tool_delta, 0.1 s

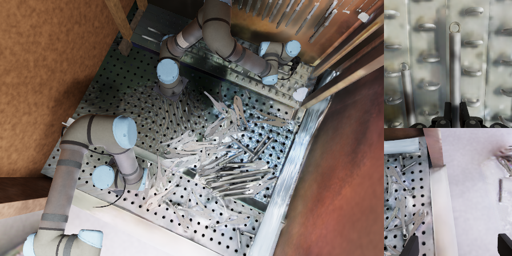R -211 1032 -373, 42 88 -23, -48 0 -88, 87. L 512 1446 663, 4 99 9, -39 10 -92, 12. Camera 1586, 0 98 19, 100 0 0

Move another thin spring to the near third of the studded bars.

R500500500500500500501 L451497499501500500488
